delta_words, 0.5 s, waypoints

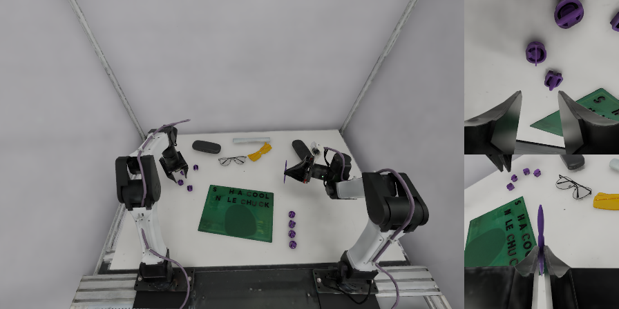R 213 687 484, -92 6 39, 38 32 87, 6. L -257 756 510, -3 100 6, 85 -1 53, 45. Camera 825, -2 76 65, 100 3 0

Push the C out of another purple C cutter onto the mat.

R right 0 close 6 L left 14 down 26 away 18 tipnear 2 ccw 1 tipright 2 open 1
